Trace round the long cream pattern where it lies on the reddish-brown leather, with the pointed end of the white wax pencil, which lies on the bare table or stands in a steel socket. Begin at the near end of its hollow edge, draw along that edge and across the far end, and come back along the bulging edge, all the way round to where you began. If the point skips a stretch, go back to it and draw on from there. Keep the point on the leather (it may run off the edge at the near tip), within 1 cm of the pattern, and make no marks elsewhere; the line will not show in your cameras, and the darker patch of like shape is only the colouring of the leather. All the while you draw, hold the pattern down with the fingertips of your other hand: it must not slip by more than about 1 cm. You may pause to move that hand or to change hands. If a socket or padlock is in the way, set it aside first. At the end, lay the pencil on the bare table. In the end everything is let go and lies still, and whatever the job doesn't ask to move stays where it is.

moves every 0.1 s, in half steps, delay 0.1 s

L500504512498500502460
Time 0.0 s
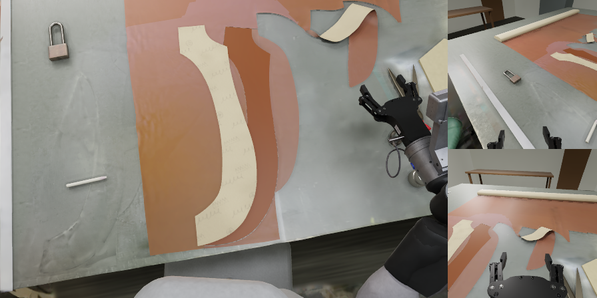C574 R575676335472526592596502529071e566705214 L366676309538558572588502452071e380659194

L500506524497500505460
L499512549495502507462
L500516565495502507481e470448543
L501512548495502507492e477452532
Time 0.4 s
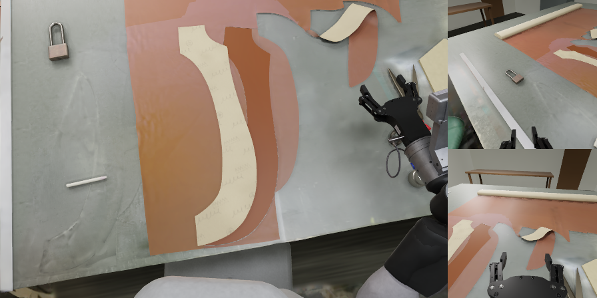C574 R575676335472526592596502529071e566705214 L366678316536561571588504452025e378655198

L501522544491504509500
L499522559491504509500
L501520569492504511500
L499512543495502509500
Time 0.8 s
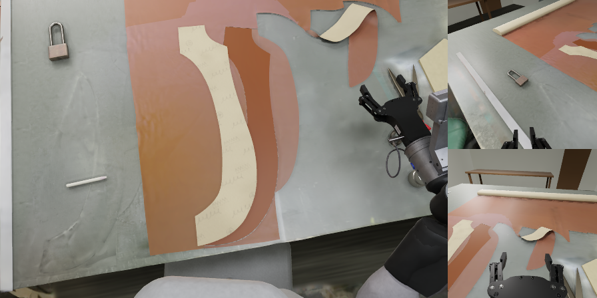C574 R575676335472526592596502529071e566705214 L366682330533566567586508450021e374643208

L510520537490506512500
L520528550486510516500
L524526547485512519500
L530532526481514519500
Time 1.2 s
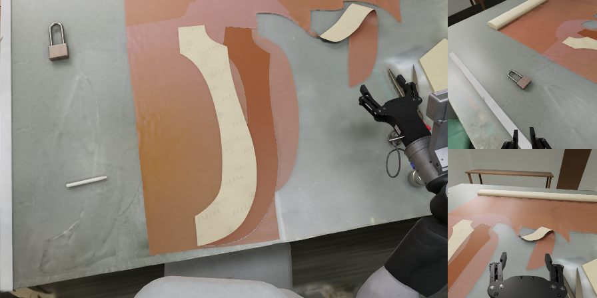C574 R575676335472526592596502529071e566705214 L370685339530574560582512444021e372632220

L541536516479518521500
L556534495477522522500
L559532477477522522500
L540518482488514512500
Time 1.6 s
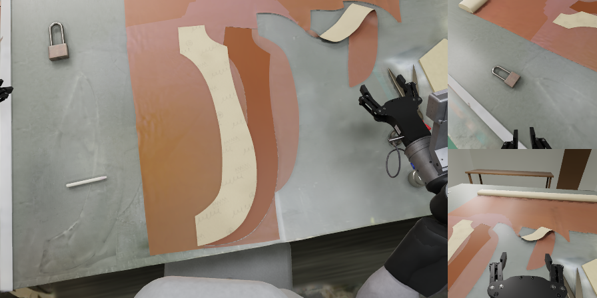C574 R575676335472526592596502529071e566705214 L378691339526585546573514433021e374624228

L539510478491514509500
L544514461486518514500
L549512464488516512500
L547510462490516512500
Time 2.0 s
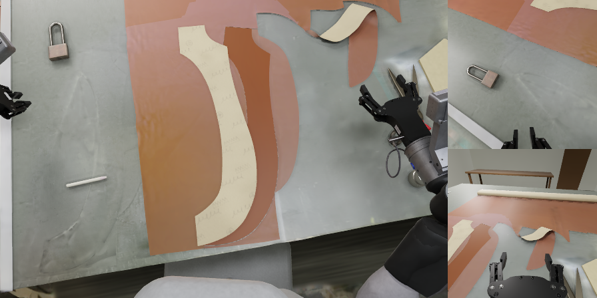C574 R575676335472526592596502529071e566705214 L388695332522592534562513423021e374622228

L549512454488518512500
L551510454487518510500
L549508452487516510500
L548508446488516512500
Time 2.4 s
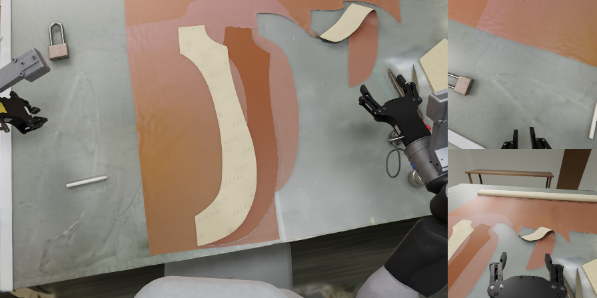C574 R575676335472526592596502529071e566705214 L397697322517596522552511415021e374622227

L550508444490518512500
L533506466495510505500
L531504465495510505500
L537506452491514509500
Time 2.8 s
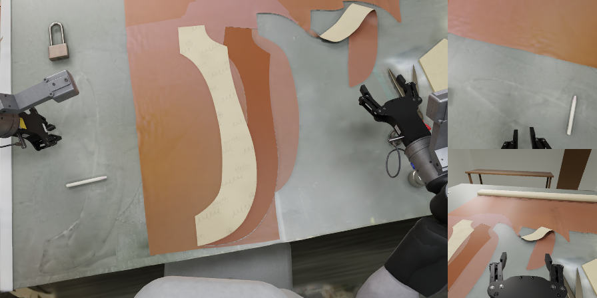C574 R575676335472526592596502529071e566705214 L404699314513598516544509411021e373623226

L550508444489516510500
L531504465495510505500
L529504465495510505500
L532506459493512507500e505472503
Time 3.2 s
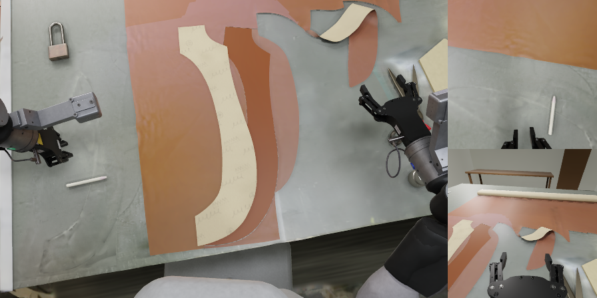C574 R575676335472526592596502529071e566705214 L411700305508599509536506407021e373623225

L536506456491514507500e507462509
L518500473495508509500
L517502479497506507500
L517504479497506505500
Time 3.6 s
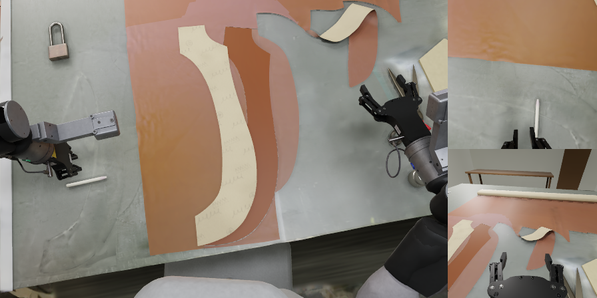C574 R575676335472526592596502529071e566705214 L417701298504600504528503404021e374618226

L517504477496506503500
L513504482496504503500e507474507
L510502486496504503500e509468507
L503498491
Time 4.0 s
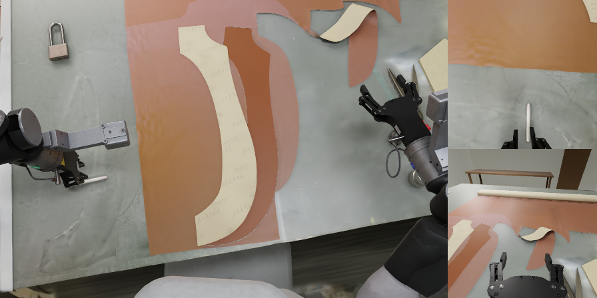C574 R575676335472526592596502529071e566705214 L419702294502600501525501403021e375615227

L507500493
L507500491498502502500
L509502491e507482505
L509502491498504502500
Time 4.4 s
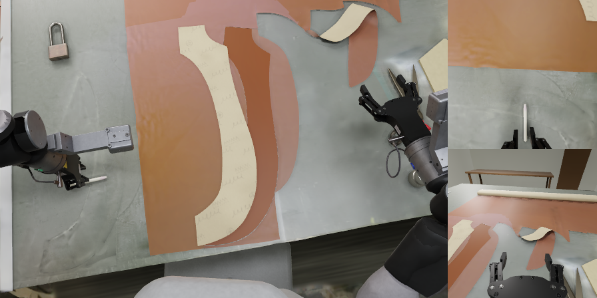C574 R575676335472526592596502529071e566705214 L421702293501600501524500403021e376613228

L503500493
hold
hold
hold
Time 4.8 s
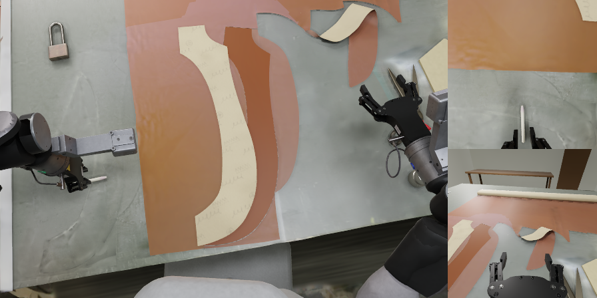C574 R575676335472526592596502529071e566705214 L421702292500600500523500403021e376611229

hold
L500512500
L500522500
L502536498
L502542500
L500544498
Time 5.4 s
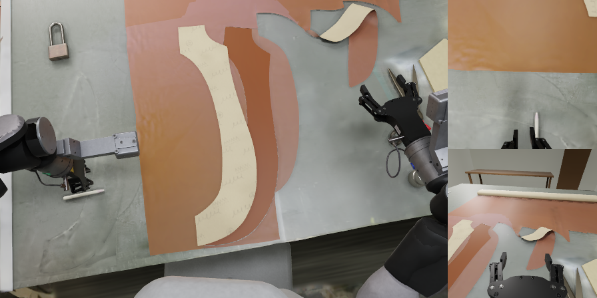C574 R575676335472526592596502529071e566705214 L422708292500600501522501402021e376612230

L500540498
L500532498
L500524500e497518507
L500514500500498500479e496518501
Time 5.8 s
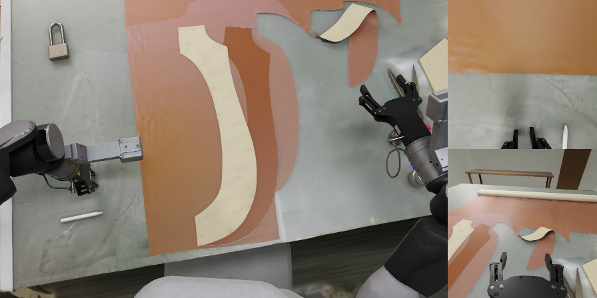C574 R575676335472526592596502529071e566705214 L422714292500600500522500402021e376614233

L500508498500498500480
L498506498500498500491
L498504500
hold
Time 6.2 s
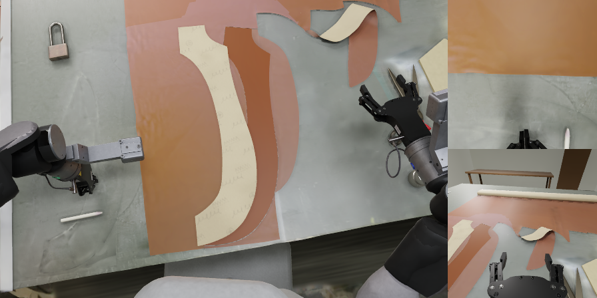C574 R575676335472526592596502529071e566705214 L422715292500600500523500403000e376616233

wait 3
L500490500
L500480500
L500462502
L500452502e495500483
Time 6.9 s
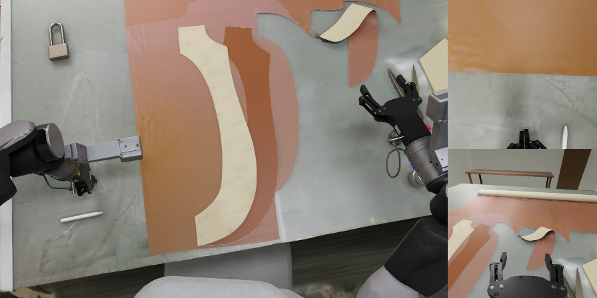C574 R575676335472526592596502529071e566705214 L421712291500600499523499403000e376616231

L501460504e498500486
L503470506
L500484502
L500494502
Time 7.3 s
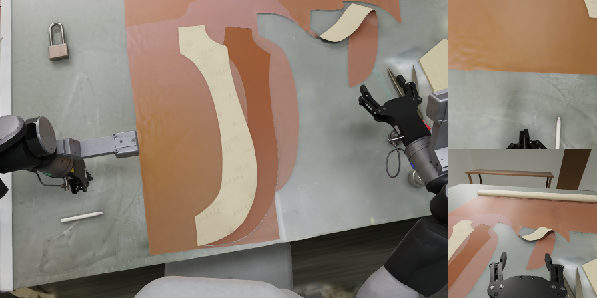C574 R575676335472526592596502529071e566705214 L421706292500600500523500403000e375615229

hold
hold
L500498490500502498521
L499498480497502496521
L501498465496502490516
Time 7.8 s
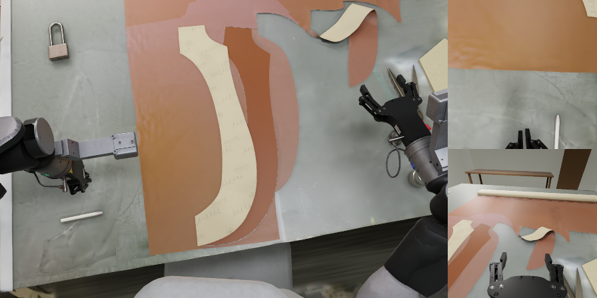C574 R575676335472526592596502529071e566705214 L421706290501600500523499403011e375617227

L499498456498502488500
L507496454498502486500e497502440
L515492463500502484500e512428458
L489490467e516416463
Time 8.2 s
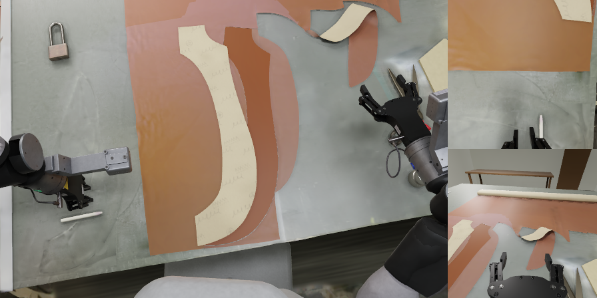C574 R575676335472526592596502529071e566705214 L422706281509599496521494402020e373623218

L484494474500498498500
L494496477499502496500
L495498483499500496500
L498498484
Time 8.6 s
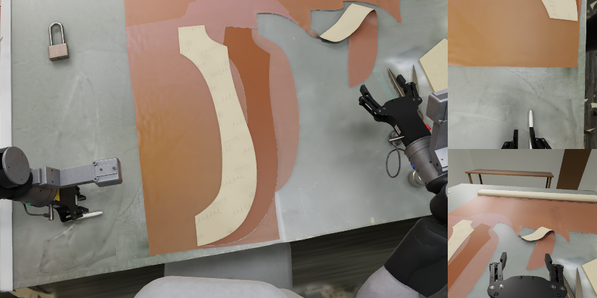C574 R575676335472526592596502529071e566705214 L421705276513599496521493402020e375611212

L498498488500500498500
L499498492
L499498492500502498500
L500498490
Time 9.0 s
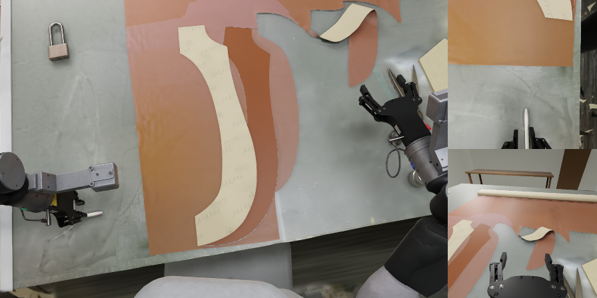C574 R575676335472526592596502529071e566705214 L420705274514599495520492402020e377608210

L500498488500500498500
L501498492e498506490
Le497512494
hold
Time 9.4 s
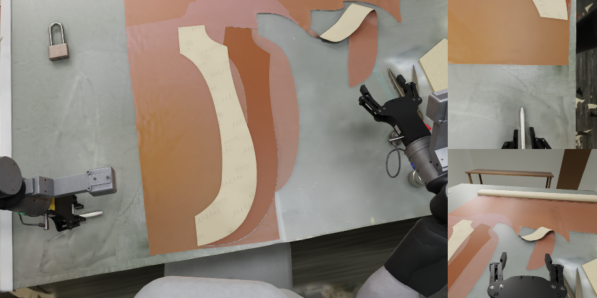C574 R575676335472526592596502529071e566705214 L420705272515599495520492402020e377607208

hold
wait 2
L500506500502500500500
L502510500506500501500
L504520499508500501500
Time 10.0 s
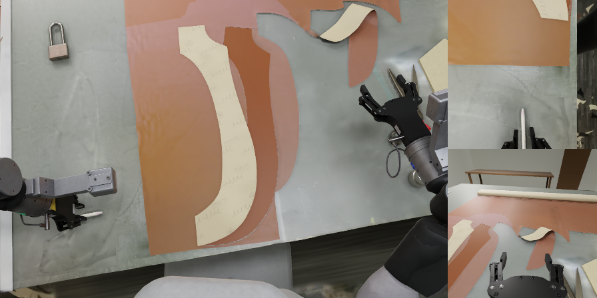C574 R575676335472526592596502529071e566705214 L420706272515599497521494402020e377608208

L506530497510500502500
L506534497508500501500
L507532495e492524501
L506526497e490528504
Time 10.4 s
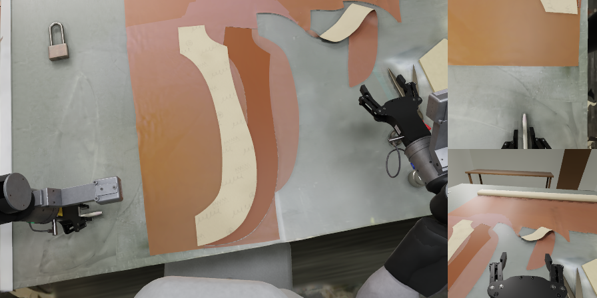C574 R575676335472526592596502529071e566705214 L421712272514599502521500402020e377608207

L506520499
L500512502502500500480
L498506500500500500480
L499504496498500500490
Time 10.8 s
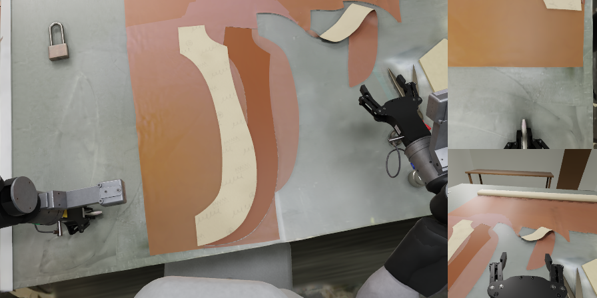C574 R575676335472526592596502529071e566705214 L422715272514599503520500402007e376611208

L500504498500500500494
L500504500500500500494
L500504500500500500494e495512497
L500504500e495512497
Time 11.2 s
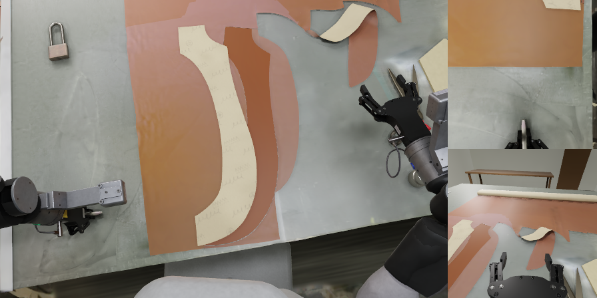C574 R575676335472526592596502529071e566705214 L422715272514599503520500402007e376611208

L500504500
L498492498
L498482498
L500464500
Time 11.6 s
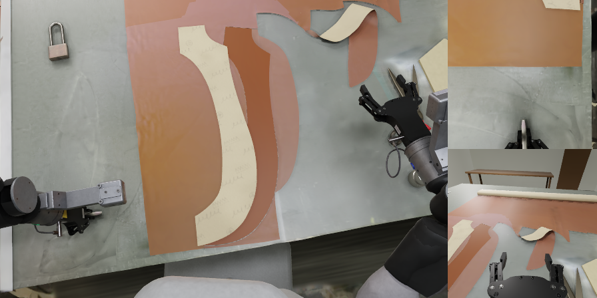C574 R575676335472526592596502529071e566705214 L422714272514599502520500402007e376612207

L501454504
L499460506
L499470504
L500484502e498508490
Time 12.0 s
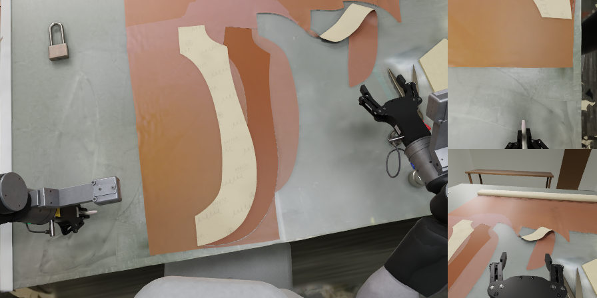C574 R575676335472526592596502529071e566705214 L422707272514599502520499402007e377609204

L500494502e497512494
L503500504
hold
hold
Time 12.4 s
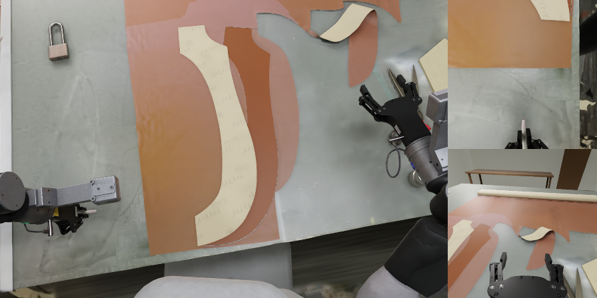C574 R575676335472526592596502529071e566705214 L422705272514599503520500402007e377610202

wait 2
L493494509502502500494
L486488516506506497494
R496502501500498500460 L473474537511514494494
R490502500498496500460 L461466547515518494494
